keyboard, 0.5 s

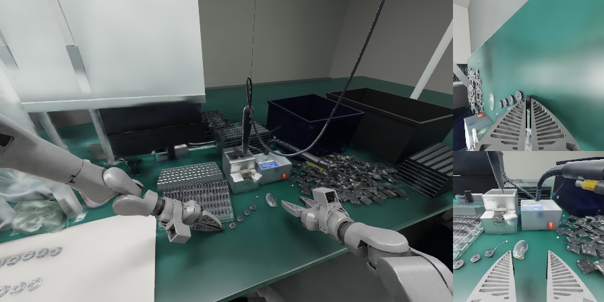R 253 548 483, -22 50 84, 97 0 26, 67. L -36 613 424, 71 67 20, -65 74 -18, 6. Base. Camera 640, 0 55 84, 100 0 0

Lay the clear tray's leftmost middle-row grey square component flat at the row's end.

R> z2 L> f1 s1 x4
